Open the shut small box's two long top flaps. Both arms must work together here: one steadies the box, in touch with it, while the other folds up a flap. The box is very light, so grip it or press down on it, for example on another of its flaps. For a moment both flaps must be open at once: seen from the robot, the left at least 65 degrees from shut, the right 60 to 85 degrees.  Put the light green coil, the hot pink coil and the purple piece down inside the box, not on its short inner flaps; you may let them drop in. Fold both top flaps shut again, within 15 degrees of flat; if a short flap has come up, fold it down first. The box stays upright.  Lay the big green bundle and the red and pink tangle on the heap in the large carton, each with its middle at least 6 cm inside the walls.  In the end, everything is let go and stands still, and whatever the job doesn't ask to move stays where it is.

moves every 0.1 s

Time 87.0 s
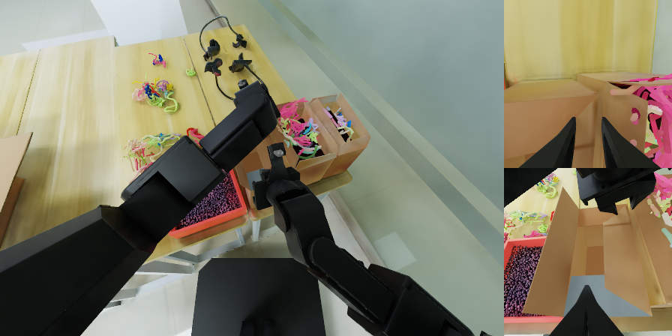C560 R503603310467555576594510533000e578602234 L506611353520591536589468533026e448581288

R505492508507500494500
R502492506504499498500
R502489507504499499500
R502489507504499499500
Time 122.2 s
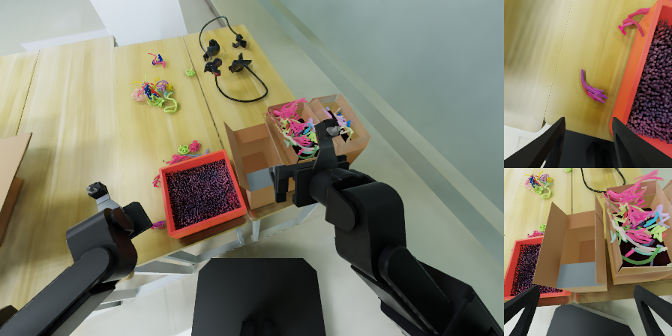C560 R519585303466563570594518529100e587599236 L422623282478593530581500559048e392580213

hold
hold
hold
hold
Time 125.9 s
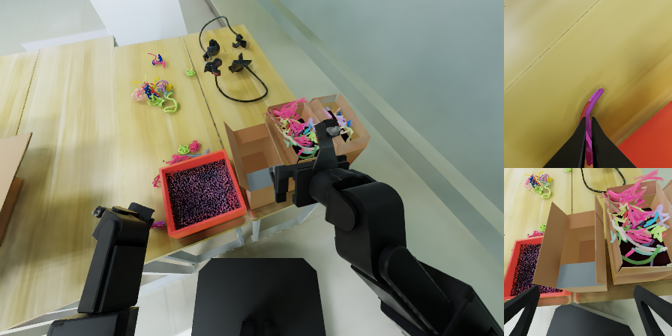C560 R519585303466563570594518529100e587599236 L418650287495597523532480593005e426599206

L500475500500500500505
L498462503502507505500
L498457504503513507500
L501461500503520509500
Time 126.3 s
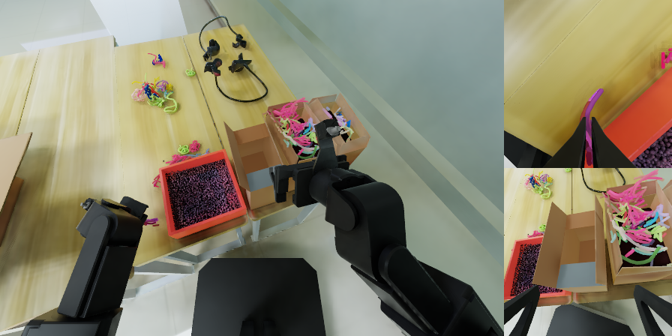C560 R519585303466563570594518529100e587599236 L417637289492597524542481589005e416595208

L501467495502524512500
L505472489500527513500
L506472489499527513500
L511468495501527512500
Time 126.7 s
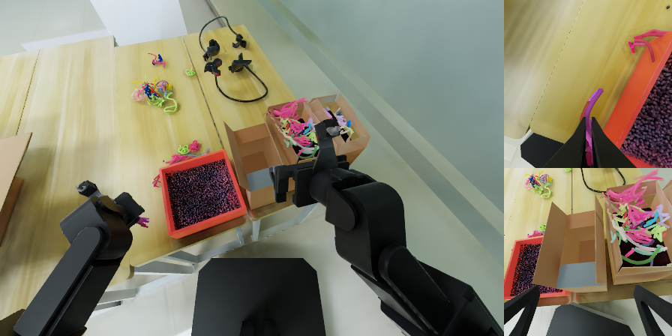C560 R519585303466563570594518529100e587599236 L417625288483594529572491569005e401586209

L517466501503528511500
L532465512506526507500e473481528
L543462524509523503500e483490542
L550458539513520500500
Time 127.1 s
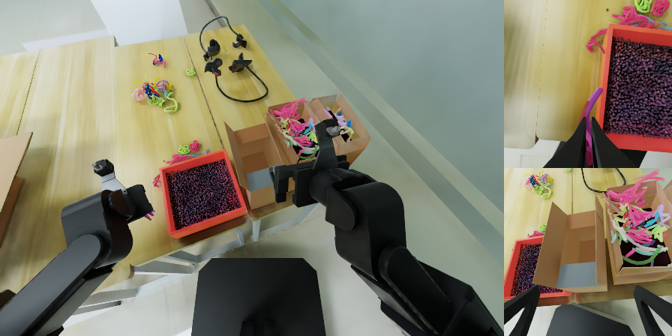C560 R519585303466563570594518529100e587599236 L428613295485590542591496541005e392581220

L552459540513517497500
L554465537511516496500
L555465537512516496500e515506553
L553463538512516496500e514501555
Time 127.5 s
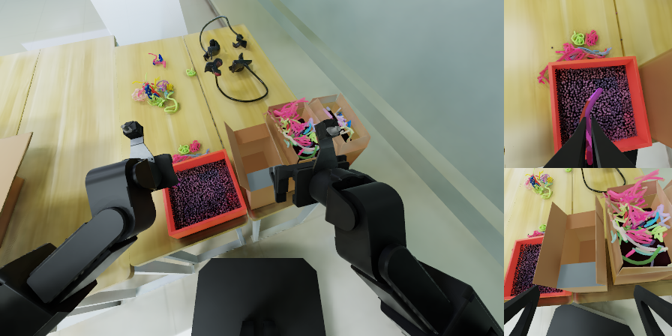C560 R519585303466563570594518529100e587599236 L448599311499582557597488520005e398584239

L553463537512517497500
L557469534510514496500
L561478530508513495500
L563491527505510496500e539504546
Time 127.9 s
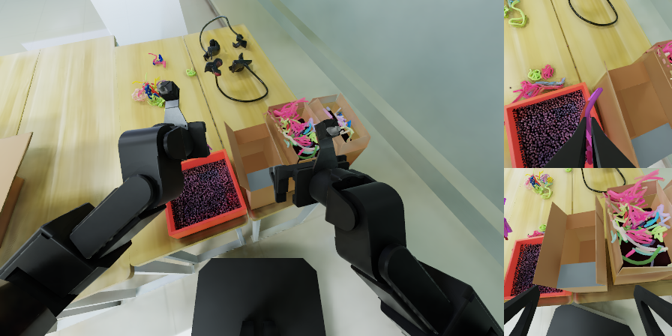C560 R519585303466563570594518529100e587599236 L470587325515572567598481499005e409586257

L564502522501506496500e544504542
L564508518499506497500
L561511515499504497500
L542521509496503500500
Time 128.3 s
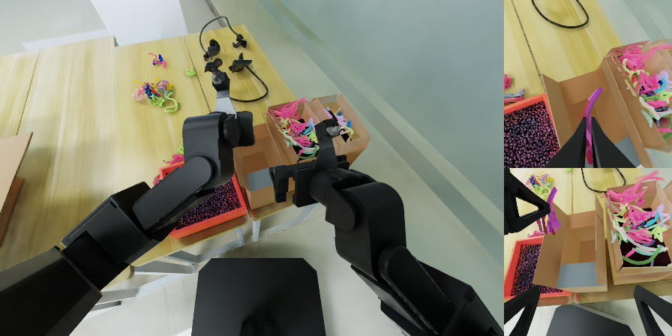C560 R519585303466563570594518529100e587599236 L493589332523571566597476492005e425589269

L528528505494503502500
L514530502493503503500e505497507
L508529499493503504500e500495508
L504515499496502504525
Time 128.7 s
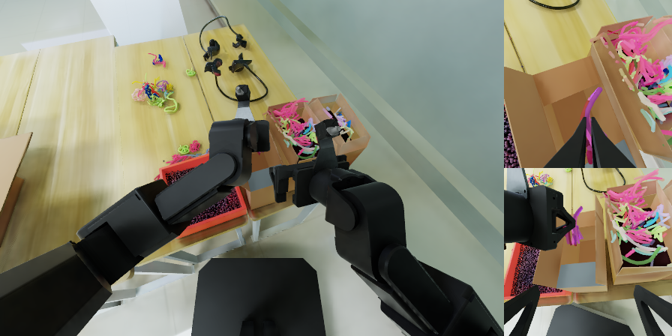C560 R519585303466563570594518529100e587599236 L500598333524577560597478489009e429589272

L499506501498500502525
L499502500500500501516
hold
L500503499
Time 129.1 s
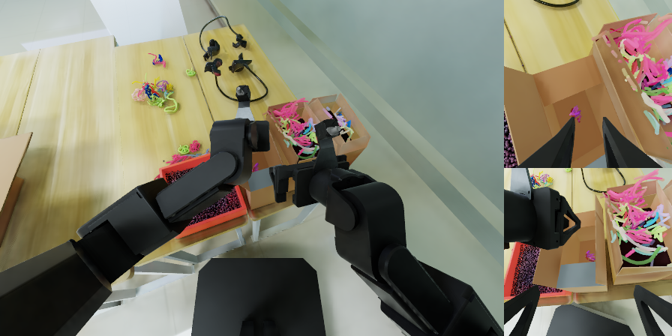C560 R519585303466563570594518529100e587599236 L500599333523577559597478490028e429588273

L500503499
L499502499
hold
hold
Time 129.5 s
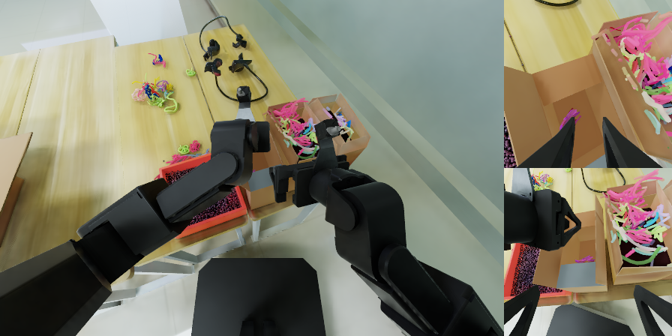C560 R519585303466563570594518529100e587599236 L500599333523577559597479490028e429588273

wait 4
L496488501502498498500
L492476502505496497500
L478468509506495497500
L468464514506495497500
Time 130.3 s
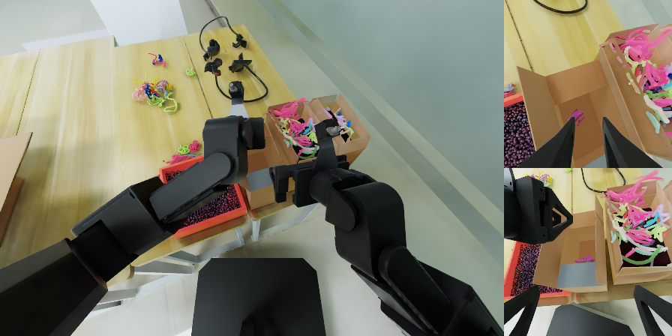C560 R519585303466563570594518529100e587599236 L494594334521576562597479494028e425586273

L447474523504494500500e457476506
L438486526500496502500e449472501
L429495529499494505506
L432500529497493504506
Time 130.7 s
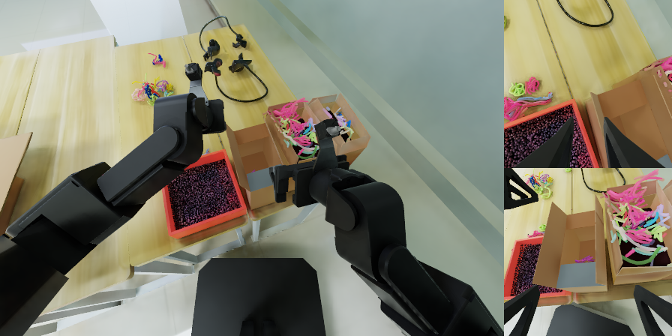C560 R519585303466563570594518529100e587599236 L471592342515578561598482499032e409578272

L441520526493491505521
L443533526491488506518
L451546523488487505533e493493501
L452551521487486505524e499495505
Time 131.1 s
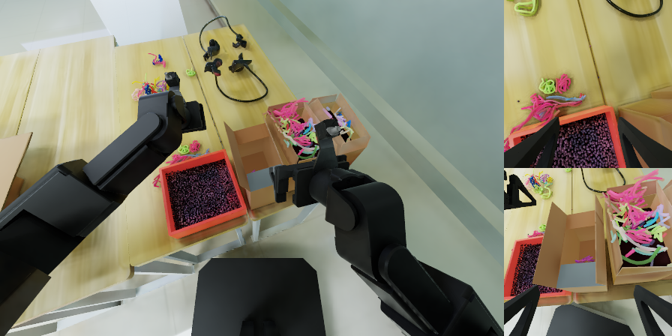C560 R519585303466563570594518529100e587599236 L452606350502586551598489514066e403575270

L455548520488488506532
L462547517488489505520
L473535513491491504519
L485523511494493502510
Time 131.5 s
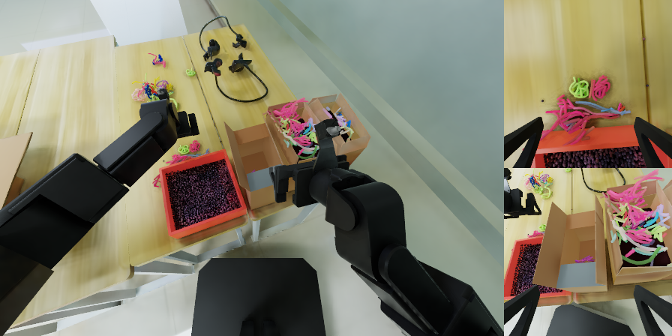C560 R519585303466563570594518529100e587599236 L436623354489592538596500528096e404574272

L497509508497497500505
L502502505
L506498504
L507497503
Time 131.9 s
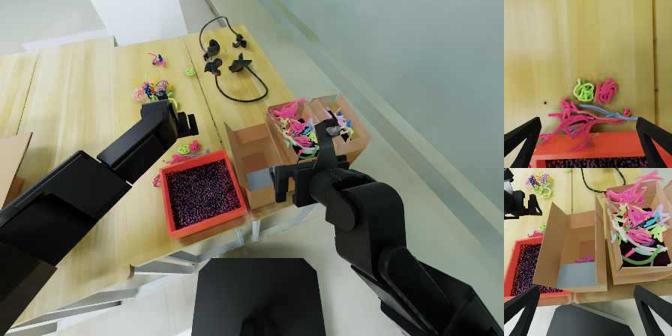C560 R519585303466563570594518529100e587599236 L435625355487593536595502530098e405574274

L507497503
L507497503
L505498503
L503499501
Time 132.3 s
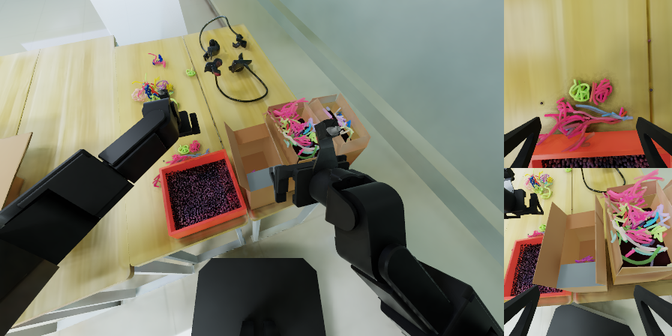C560 R519585303466563570594518529100e587599236 L436624356489593536596500529098e406574274

hold
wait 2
L500510505497500499500
L501521508494500498500
L499533512490499497500
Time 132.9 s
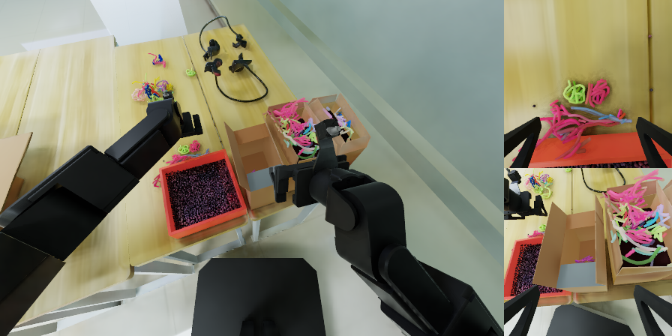C560 R519585303466563570594518529100e587599236 L438630358492595531596499527098e409574277

L497540512488499497500
L492537510491497499500
L491532505494497500500
L493525501496498500500
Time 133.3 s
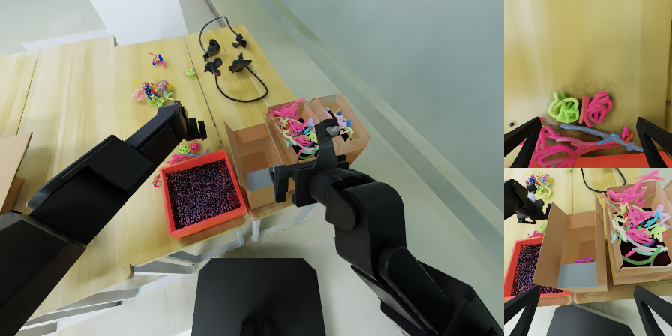C560 R519585303466563570594518529100e587599236 L438643361494598521596500527098e416574283

L494520500498497500500
L496513502
L497511501
L497511501
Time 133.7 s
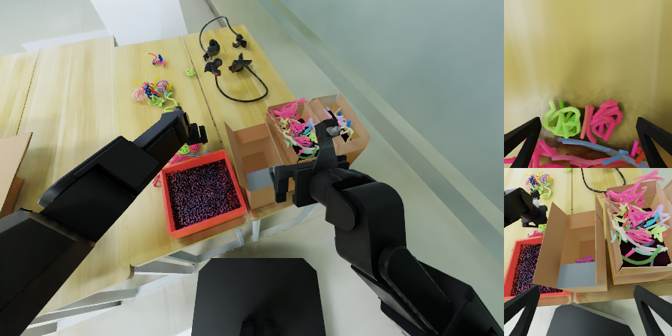C560 R519585303466563570594518529100e587599236 L437649362494598521596500528098e419575284

L497510502
L498507500499499500495
L498502500499499500495
L499499501500499500490
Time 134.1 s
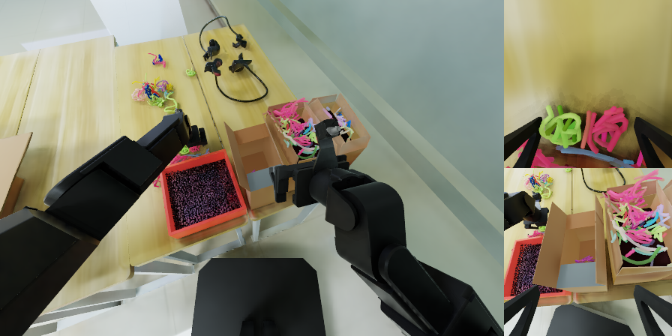C560 R519585303466563570594518529100e587599236 L437651362493598520596501529092e420575284

L499499502501500500490
L500499501500500499490
L499499500500499499490
L498499501500499500490
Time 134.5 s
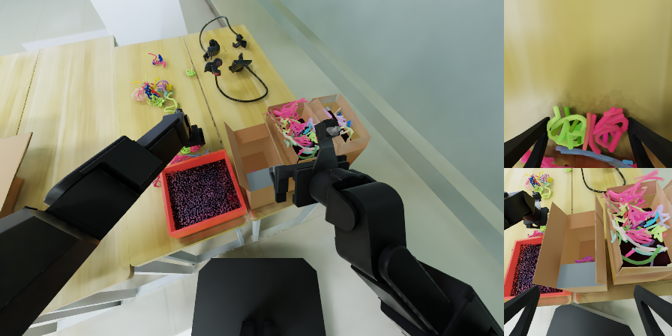C560 R519585303466563570594518529100e587599236 L437651362494598520596500529076e420575285

L499499501500500500490
L500499500500500500490
L500500500500500500490
L500500500500500500490
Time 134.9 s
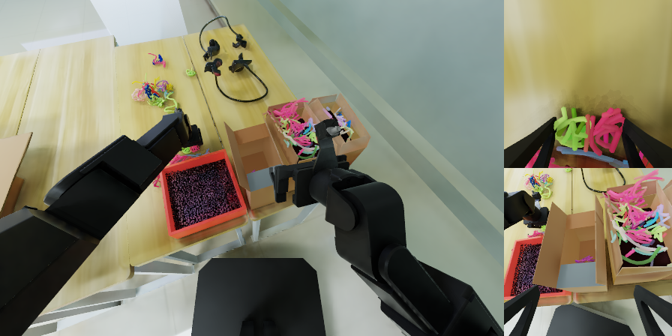C560 R519585303466563570594518529100e587599236 L437651362494598520596500529065e420575285

L500500500500500500490
L500500500500500500490
L500500500500500500490
L500500500500500500495
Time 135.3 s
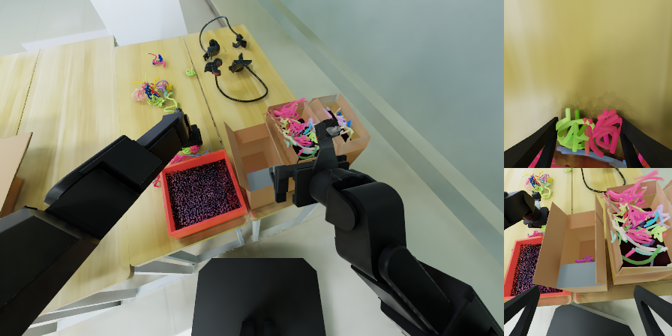C560 R519585303466563570594518529100e587599236 L437651362494598520596500529061e420575285

L500488500500500500495
L500475500500500500495
L502461502504502500505
L497455501507502502500
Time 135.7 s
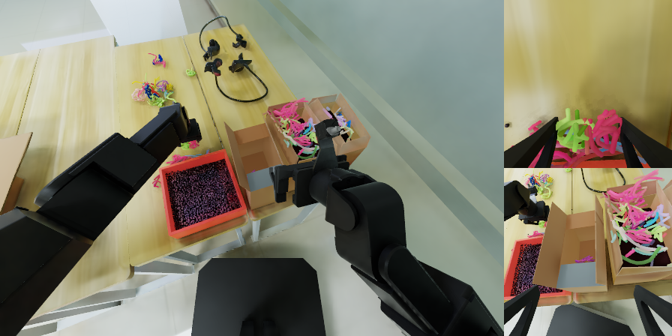C560 R519585303466563570594518529100e587599236 L437641362494598520595499531061e416574283

L500446495512503503500
L508441488515504504500
L522440479517509501500
L532441475518513498500
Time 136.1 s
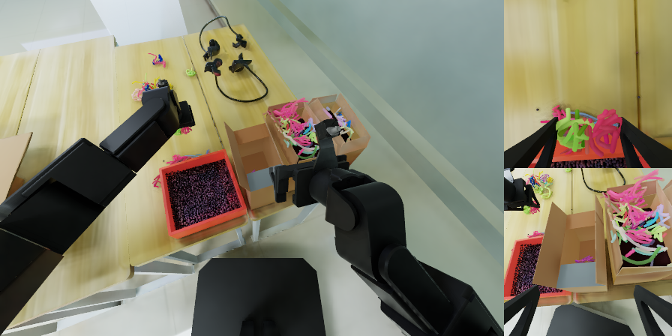C560 R519585303466563570594518529100e587599236 L439617360492591540596496528061e407572277

L539443472518515496500
L541445471517516495500
L543446470517515495500
L543447469517515495500
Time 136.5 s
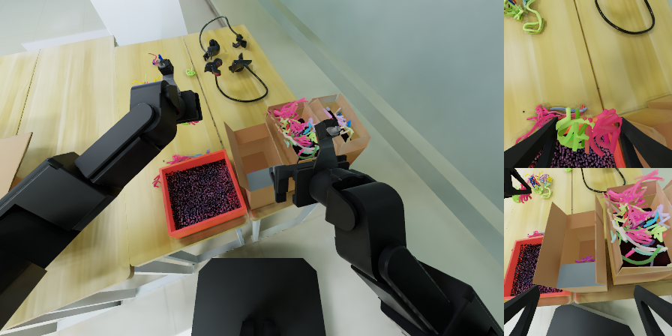C560 R519585303466563570594518529100e587599236 L455595352507579560599486508061e403573272

L553462467512513495500
L559476465508510495500
L573495464503509495500
L578501464501508495500
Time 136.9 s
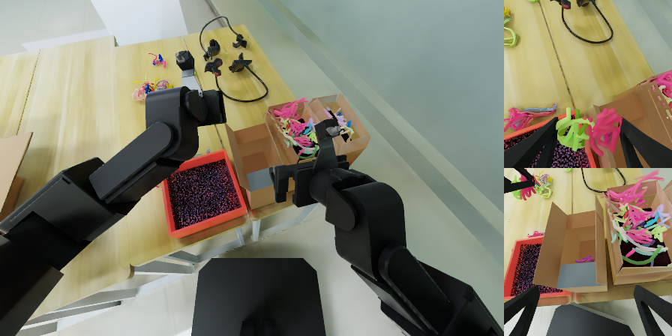C560 R519585303466563570594518529100e587599236 L476586342515571568598480498061e410577275

L572507467499508496500
L564506471499507497500e540507519
L545514479497506499500e528502514
L532520488496507503500
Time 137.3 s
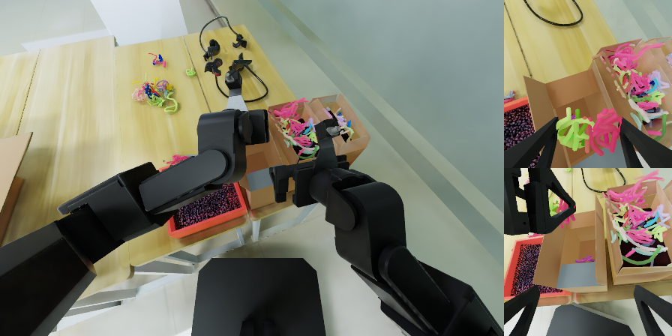C560 R519585303466563570594518529100e587599236 L498589332524572565597476491061e424581280

L514527495493503504500
L508530497493503505500
L505520496496502503519
L501512495497501501519
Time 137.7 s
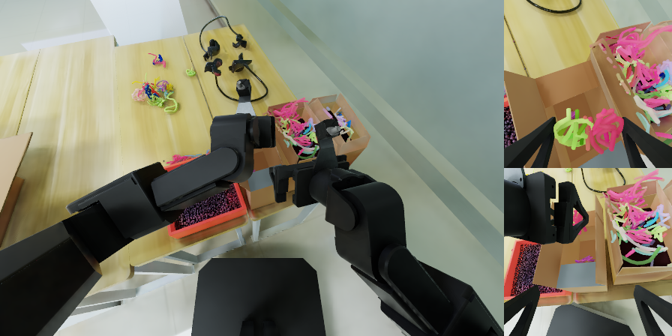C560 R519585303466563570594518529100e587599236 L500595333523576560597479490072e427581281

L502508494498501501513e498497502
L501508493e498497502
L501505495
hold
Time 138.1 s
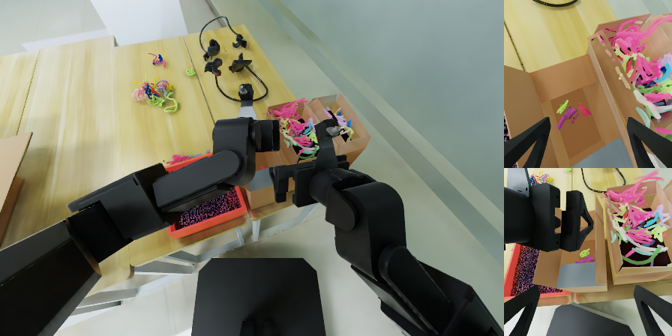C560 R519585303466563570594518529100e587599236 L501597332523578559597478490079e427581281

hold
hold
hold
hold
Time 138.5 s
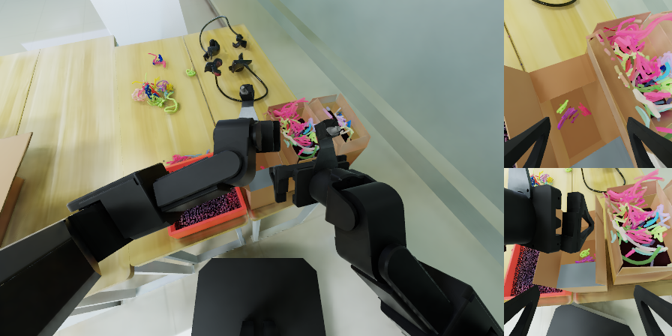C560 R519585303466563570594518529100e587599236 L502597331523578559597479489079e427581281

hold
hold
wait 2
L494489503503498498500
L488479505505496496500
